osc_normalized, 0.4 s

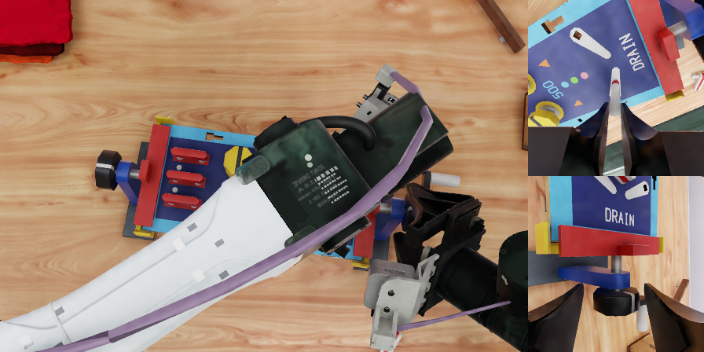R 260 -159 110, 58 63 -51, 71 -9 70, 63. L 252 -53 148, 23 -14 -96, -58 -82 -1, 12. Camera 148 -1 755, 24 0 -97, 0 -100 0

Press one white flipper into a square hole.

[-0.001, -0.001, -0.003, 0.001, 0.005, -0.008, -0.35, -0.002, 0.000, -0.004, 0.003, 0.004, 0.001, 1.00]
